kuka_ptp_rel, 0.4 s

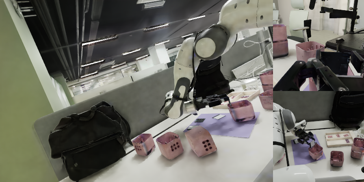R joints 19 70 -5 -65 -36 55 -30, 472 -46 137, -69 -72 1, -72 69 0, 53. Camera -83 600 399, 95 -30 -7, -31 -88 -36

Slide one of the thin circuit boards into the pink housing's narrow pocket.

PTP_REL {A1 0.01, A2 2.86, A3 0.03, A4 3.68, A5 -0.02, A6 -0.73, A7 -0.38}
GRIP(13.6)
